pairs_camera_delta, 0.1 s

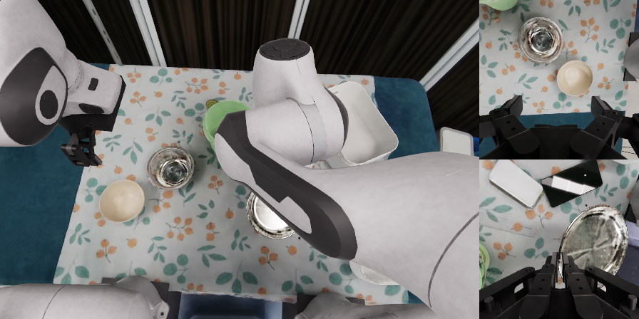R 70 38 674, 3 58 82, 21 79 -57, 5. L -276 -37 601, -4 42 91, -9 90 -42, 85. Camera 838, 2 -37 -93

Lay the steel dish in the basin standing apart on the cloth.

R: position x=+40 y=+6 z=+1 rotation rx=+2.9 ry=+0.3 rz=+1.6 grip=-5 | L: position x=+0 y=+0 z=+0
